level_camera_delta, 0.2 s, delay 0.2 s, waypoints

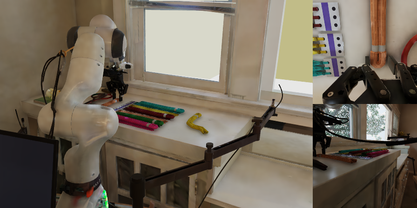R -213 499 1591, 0 100 0, -86 0 52, 42. Camera 513, 0 32 95, 100 -1 0

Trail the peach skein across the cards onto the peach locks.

R500498500501500500501
